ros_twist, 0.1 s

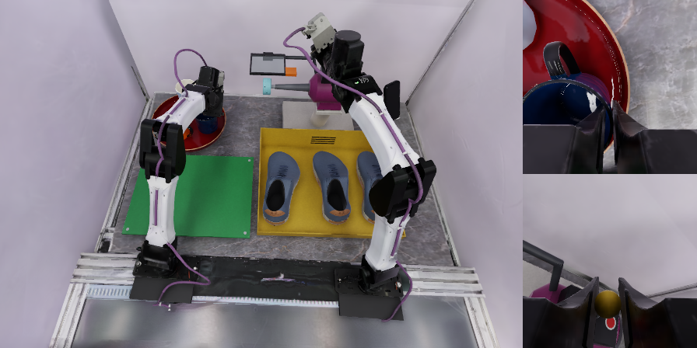R 566 -142 380, 98 12 -18, 20 -75 63, 22. L 561 234 85, 61 -1 -79, -3 -100 -1, 7. Camera -165 19 903, 50 2 -86, 7 -100 2

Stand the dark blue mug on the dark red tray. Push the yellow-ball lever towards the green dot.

right_twist: {linear: {x: -0.002, y: 0.005, z: 0.000}, angular: {x: 0.00, y: 0.00, z: 0.00}}
right_gripper: {position: 0.000}
left_twist: {linear: {x: -0.003, y: 0.000, z: -0.004}, angular: {x: 0.00, y: 0.00, z: 0.00}}
left_gripper: {position: 0.000}
